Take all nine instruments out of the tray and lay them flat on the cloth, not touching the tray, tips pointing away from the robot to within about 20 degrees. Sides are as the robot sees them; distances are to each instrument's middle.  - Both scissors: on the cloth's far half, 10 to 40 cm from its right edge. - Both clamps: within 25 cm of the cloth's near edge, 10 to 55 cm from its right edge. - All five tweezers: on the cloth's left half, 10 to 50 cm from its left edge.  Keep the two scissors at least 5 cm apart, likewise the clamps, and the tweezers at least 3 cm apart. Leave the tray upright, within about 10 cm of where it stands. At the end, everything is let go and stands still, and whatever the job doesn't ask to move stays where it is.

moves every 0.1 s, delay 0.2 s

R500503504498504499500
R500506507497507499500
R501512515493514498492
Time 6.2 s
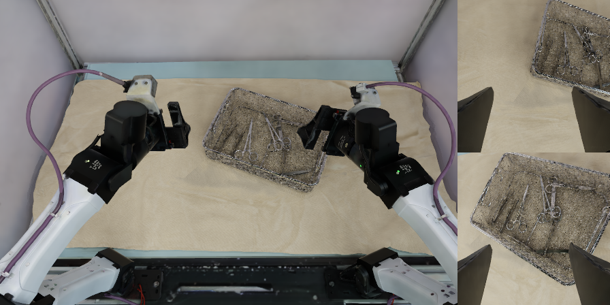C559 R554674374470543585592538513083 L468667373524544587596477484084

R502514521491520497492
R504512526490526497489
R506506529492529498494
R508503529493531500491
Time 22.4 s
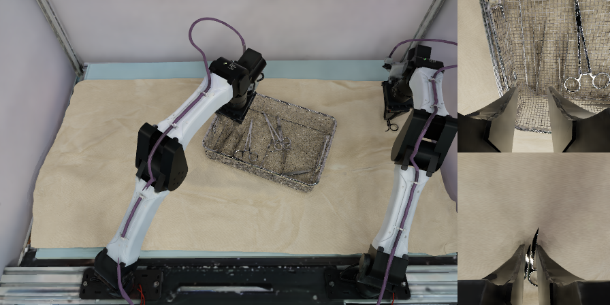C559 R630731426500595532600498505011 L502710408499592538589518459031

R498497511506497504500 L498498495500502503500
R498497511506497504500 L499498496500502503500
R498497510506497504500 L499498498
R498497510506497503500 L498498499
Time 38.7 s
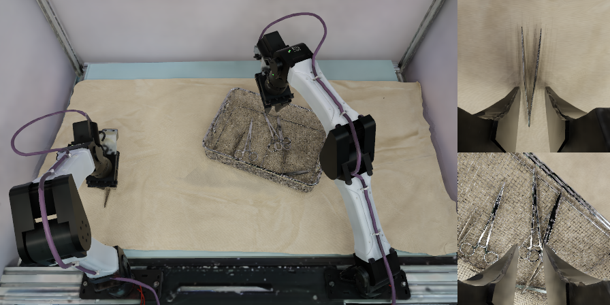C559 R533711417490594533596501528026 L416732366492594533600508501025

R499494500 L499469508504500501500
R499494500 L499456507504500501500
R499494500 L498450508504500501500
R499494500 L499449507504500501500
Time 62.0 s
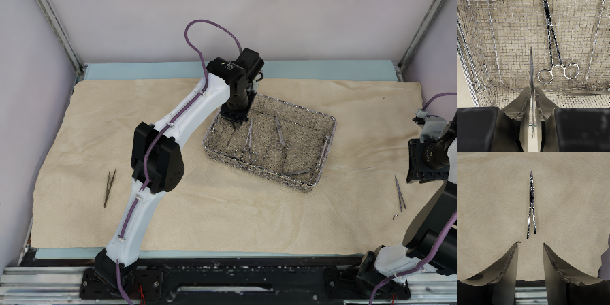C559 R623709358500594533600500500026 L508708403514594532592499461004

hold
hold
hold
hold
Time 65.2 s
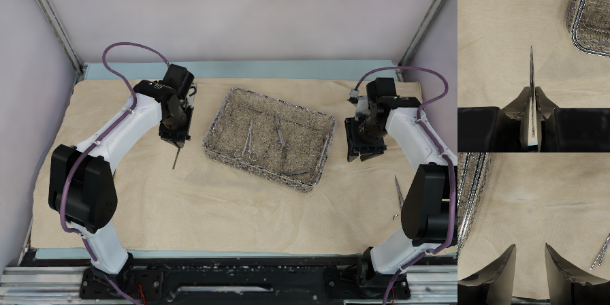C559 R586711378495596528600503508031 L466705383506594534599500483004

R470492537505504498506 L462521487500496500496
R469492536505504498506 L462520486500496500496
R469492535504503498500 L463520487500497499496
R469492534504503498500 L463521487499497499496
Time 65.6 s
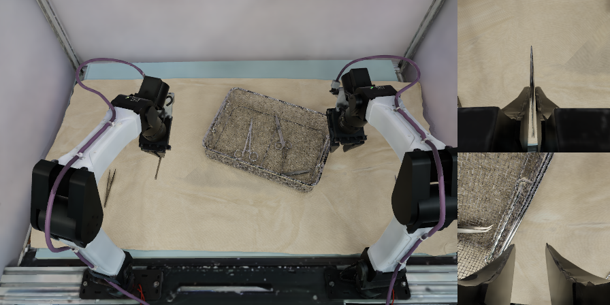C559 R575711386495596529600502508036 L453710378502594534600501491004

R470493533503503497500 L463523487499497499496
R470494529502503497500 L465524487499497499496
R469495528501503497500 L467528487499498499496
R469495528501503497500 L469531488499498499496
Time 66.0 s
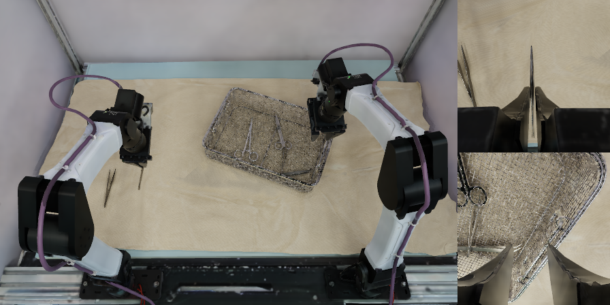C559 R564711395495595531600502509036 L440715373500594534600501498004

R470495527501503497500 L471533489500499499496
R469496527501503497505 L481536494
R468496526501503497505 L490536499
R475496522501503497500 L499530504501503499496
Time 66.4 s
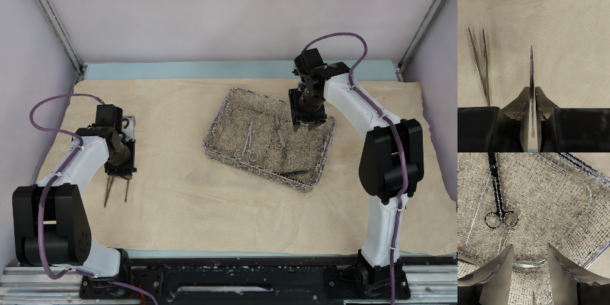C559 R552711403495595531600502509037 L430723367498595532600501504004

R483496516501503497500 L501525506500503498496
R491496510500503497500 L501523504
R497495507500503497500 L501521501497502498524
R500495507501502497500 L502519497496501498524
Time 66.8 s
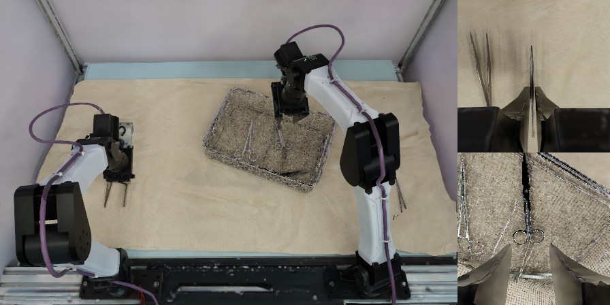C559 R543711408495595531599503510041 L429727369498593536600501502004

R504497505501502497500 L502517496496501498521
R505497504501502497500 L502516496496501498500
R504496505502502497500 L502516494495501498500
R503496505502502497500 L502516494495501498500
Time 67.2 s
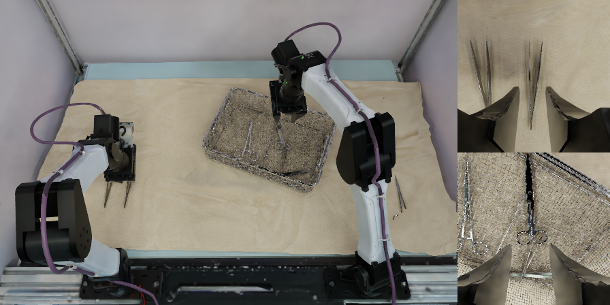C559 R543711409495595530600502509041 L429728370498593537600501502027

R503497505502502497500 L501514494495501499500
R502498504 L500501500499501499500
R501500502 L500486508503501500500
L499469510504500500500
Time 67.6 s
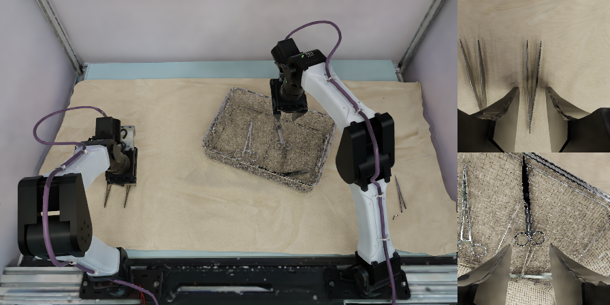C559 R544710410498595532600500507041 L429732368500594533600500501027

L499455509504500500500
L499450510504500500500
L500449507505500500500
L500457502
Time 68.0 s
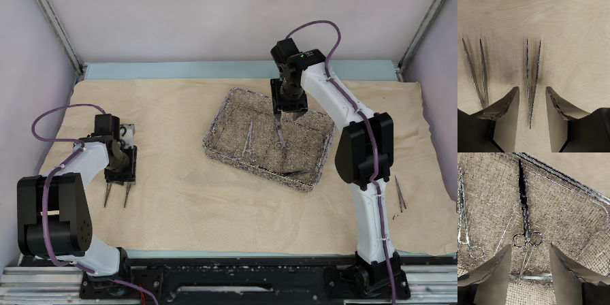C559 R544710410499595532600499507041 L429726370500594534600500501027

L500464498
L500466499
L500468500
L500470500
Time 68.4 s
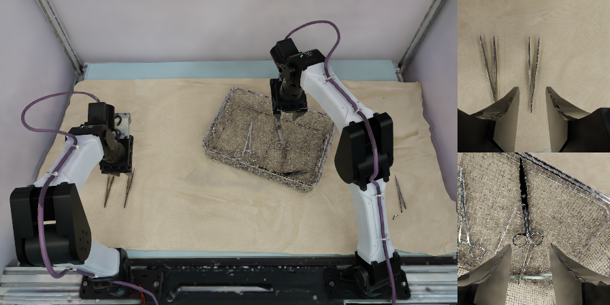C559 R544710410499595532600499507041 L429718371500594535600500501027

L500474501
L500476499502500501500
L501476498501500501500
L501476497501500501500
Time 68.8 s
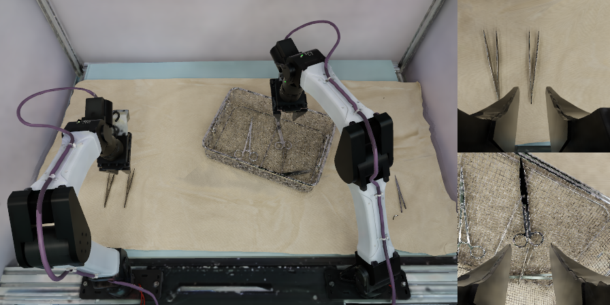C559 R544710410499595532600499507041 L429715370500594533600499501027

L501476497501500501500
L500478498
L500480500
L500481502503500501500
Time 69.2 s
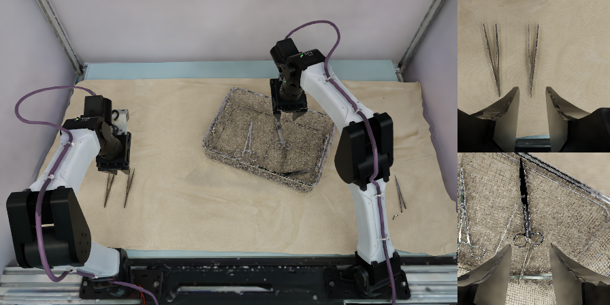C559 R544710410499595532600499507041 L429713368500595531600499501027

L500481503504500501500
L500481504504500501500
L500482504504500501500
L499484504504499501500
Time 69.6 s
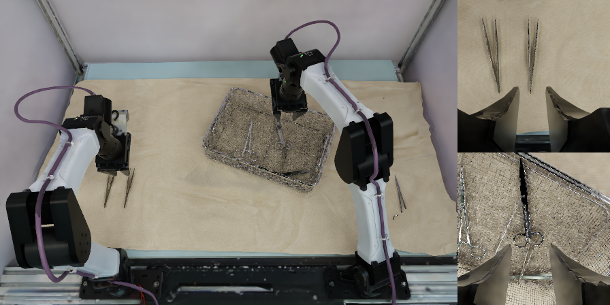C559 R544710410499595532600499507041 L429712368501596530600499501027

L499490502
L499497499
L499501499
L499502499
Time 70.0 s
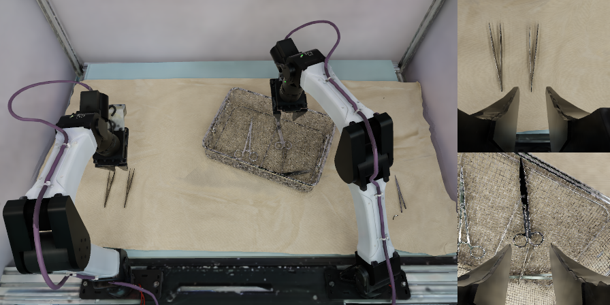C559 R544710410499595532600499507041 L429708369500594534600500501027

hold
hold
hold
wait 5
R497506501500497500500
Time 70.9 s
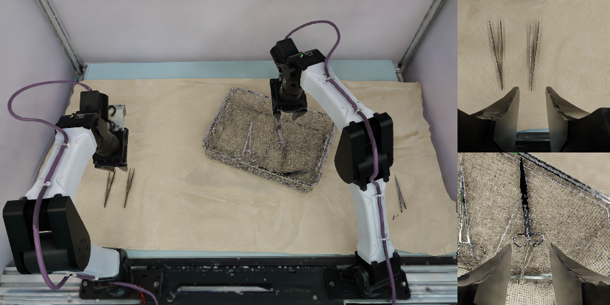C559 R544710410498595532600499507041 L429708368500594533600500502027

R494512502500495500500
R494527503500495500500
R495538502500495500500
R497546499499496499500
R498540499499496499500
R497531502501497500500
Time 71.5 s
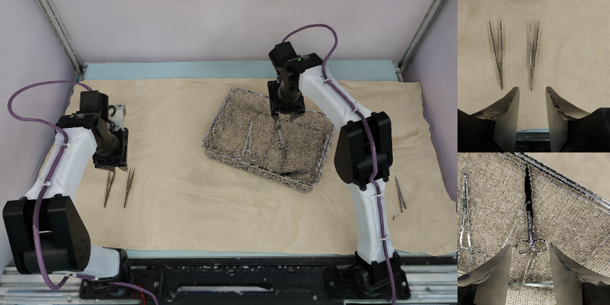C559 R543717410497595531600500509041 L429708368500594533600500502027

R497526503502497500500
R498524500
R499522498
R499520498
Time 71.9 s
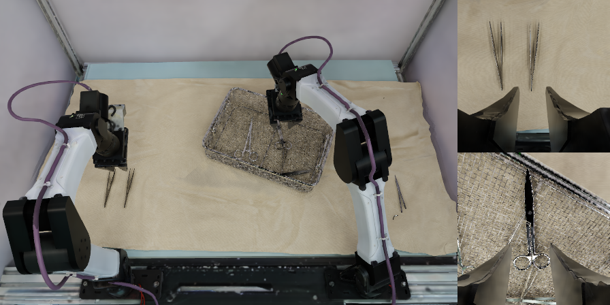C559 R542723411496594533599500510041 L429708369500594534600500502027

R500518497
R501519496498498499500
R502519495498498498500
R502519495498498498500
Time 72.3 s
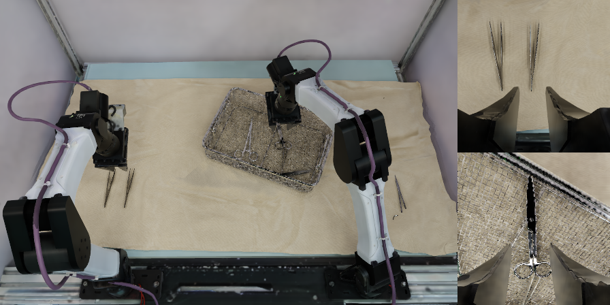C559 R542725412496594534599501510041 L429708369500594533600500502027

R502520494497498498500
R502519494497498498500
R502519494498498498500
R502517494498498498500
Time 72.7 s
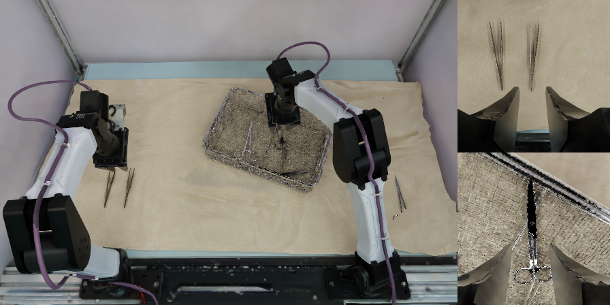C559 R542727412496594534599501510041 L429708369500594533600500502027

R502515494498498498500
R502512494498498498500
R502512494498498498500
R502512494498498498500
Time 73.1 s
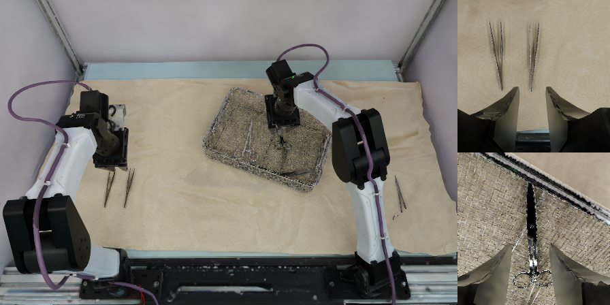C559 R542729412496594534599501510041 L429708369500594533600500502027

R502512494498498498500
R502511494498498498500
R502508496
R502505498
R502505498
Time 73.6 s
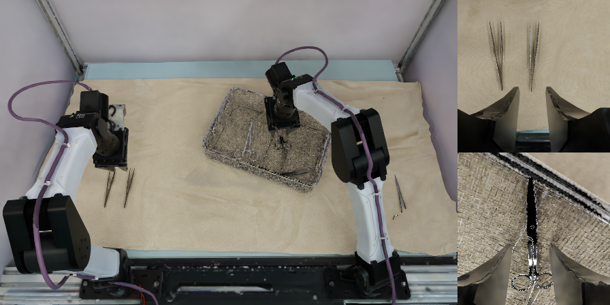C559 R542730411496594533599500512041 L429708369500594533600500502027

R502505498
R502505498
R502505498
R502504498
R502505498
R502505498
R502505498
R502505498
R502505498499501500460
R502505498499501500460
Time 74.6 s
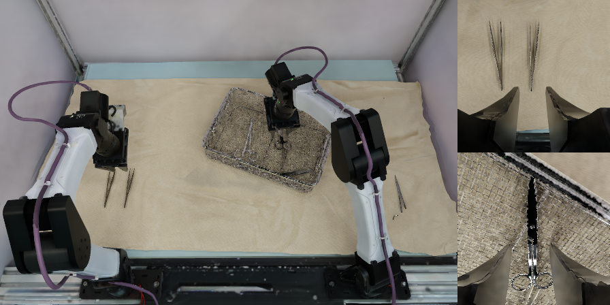C559 R542730411496594533599500513041 L429708369500594533600500502027

R502505497499501500471
R501505496498501500492
R501505495498501500491
R501505495498501500491
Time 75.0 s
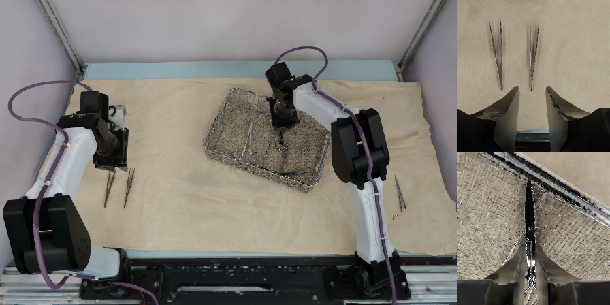C559 R542730412497594534599499513009 L429708369500594533600500502027

R499499497499501501491
R497493498500501501491
R494480496501501502491
R492467493
R492447493
R492427494
R494429499503501503491
R499434497502502503491
R506448486498503500491
R507457484497503500491
